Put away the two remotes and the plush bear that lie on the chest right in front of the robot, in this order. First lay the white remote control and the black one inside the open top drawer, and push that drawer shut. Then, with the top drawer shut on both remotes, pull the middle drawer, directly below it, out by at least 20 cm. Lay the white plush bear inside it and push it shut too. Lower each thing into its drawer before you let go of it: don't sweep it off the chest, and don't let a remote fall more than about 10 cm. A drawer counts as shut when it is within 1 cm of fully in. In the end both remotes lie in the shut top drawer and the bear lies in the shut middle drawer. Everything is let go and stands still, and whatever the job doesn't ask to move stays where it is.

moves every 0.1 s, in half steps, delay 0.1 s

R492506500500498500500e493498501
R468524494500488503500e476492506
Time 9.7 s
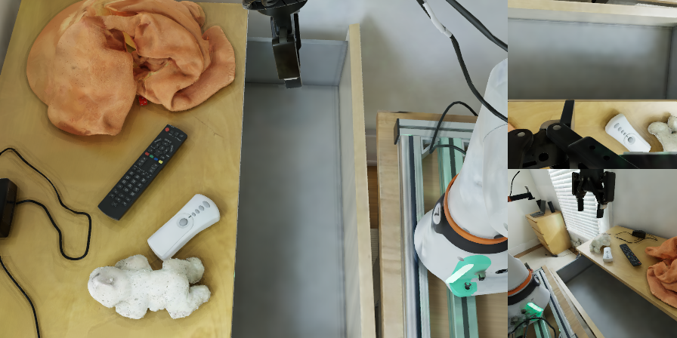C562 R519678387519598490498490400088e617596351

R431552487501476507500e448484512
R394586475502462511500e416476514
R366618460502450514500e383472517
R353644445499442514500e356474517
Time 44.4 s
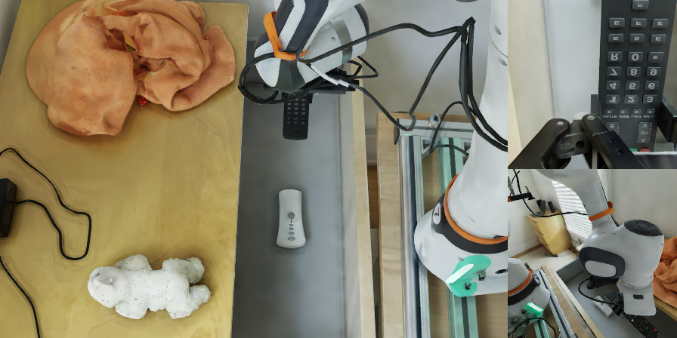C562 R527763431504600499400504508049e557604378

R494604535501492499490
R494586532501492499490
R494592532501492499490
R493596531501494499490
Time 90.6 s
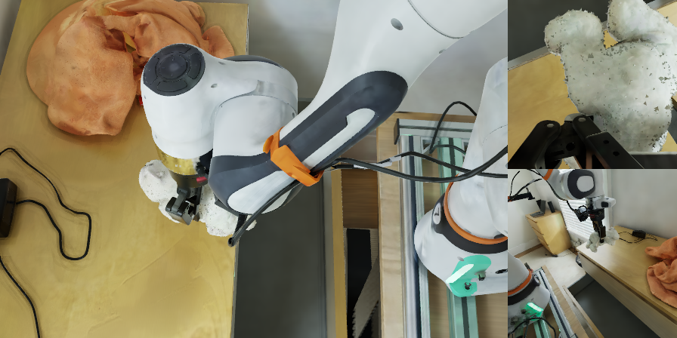C562 R486727360503600502455503411060e580592351

R550490560494538505490
R548490562495540507490
R548490565495540507490
R545490562495538507490
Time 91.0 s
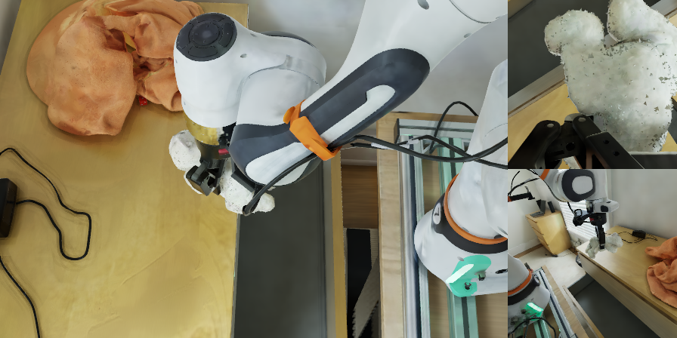C562 R495727370503600502439503420060e587592351

R545490564498538507490
R545490567498540507490
R543492569498538507490
R545492573500538506490
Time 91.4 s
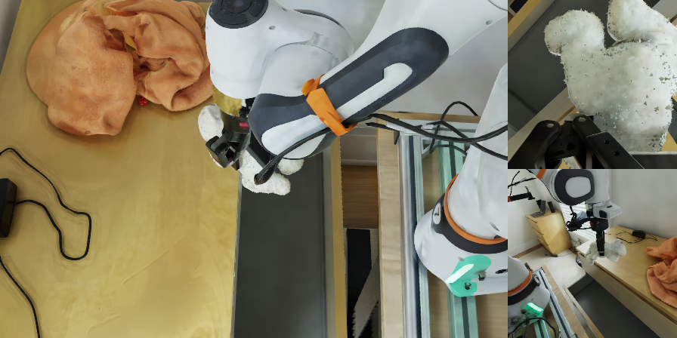C562 R504727380503600500425502433060e593592350

R546494574500540506490
R543494571500538506490
R545502573501540504490
R545510573501542504490
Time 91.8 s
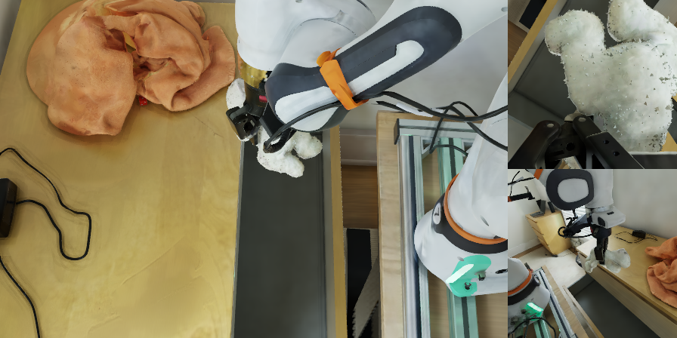C562 R512727391502600499414502449060e597592350

R533512560501536504490
R529530555501534504490
R524546554501532504490
R520554549503530503490
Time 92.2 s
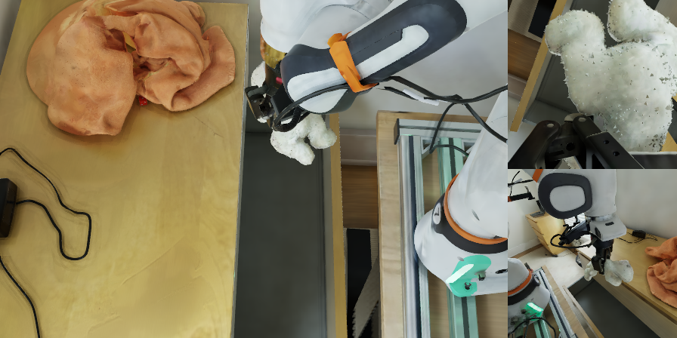C562 R520729399502600499406501465060e597592350

R516574542501526501490
R508588533501522499490
R504600529501520499490
R499582525501514499490
